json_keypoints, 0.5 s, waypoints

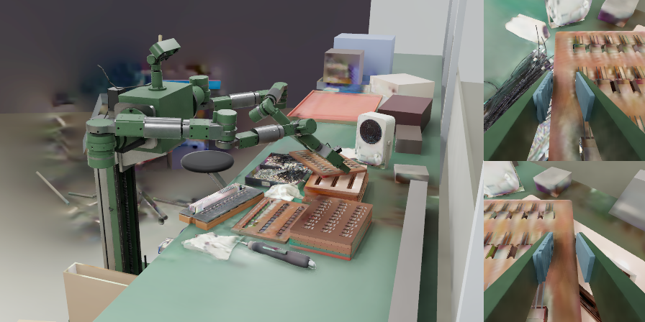R 671 229 115, 58 49 -65, 65 -76 1, 28. L 490 433 112, 53 46 -71, 65 -76 -1, 29. Camera 954 -1671 832, -33 88 -34, 94 35 0
{"right": {"points": [601.4, 169.7, 192.7, 655.7, 247.2, 115.0, 687.1, 210.3, 115.3]}, "left": {"points": [425.9, 377.0, 197.2, 505.5, 414.2, 111.9, 473.9, 451.0, 112.3]}}

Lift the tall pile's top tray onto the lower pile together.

{"right": {"points": [601.7, 162.5, 194.9, 665.6, 229.0, 117.6, 678.5, 213.7, 117.7]}, "left": {"points": [429.0, 371.6, 199.4, 499.9, 420.1, 115.0, 486.9, 435.2, 115.1]}}
